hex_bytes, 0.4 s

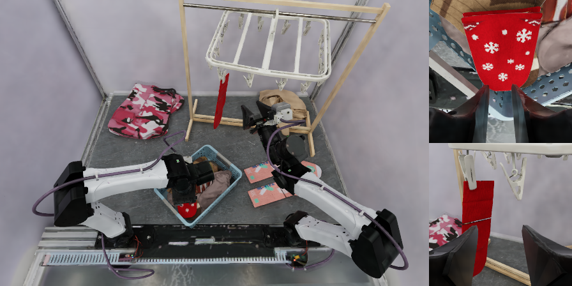R 129 517 508, -34 -38 86, 93 -1 36, 49. L -87 782 294, -5 97 25, 99 2 13, 23. Camera 891, 2 82 57, 100 -2 0

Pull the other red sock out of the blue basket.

8008008008008008006A17DE7EC8857F97EE80CCAC
